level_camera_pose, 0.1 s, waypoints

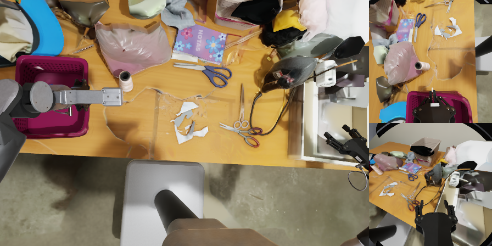R 643 604 61, -26 60 76, 95 1 32, 70. L -129 718 172, 28 92 28, 7 27 -96, 4. Camera 862, 22 97 13, 98 -22 0
R661651265474560576595501532070 L468680293528592528507527404004

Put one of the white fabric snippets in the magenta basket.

L452682295533591527521521404000
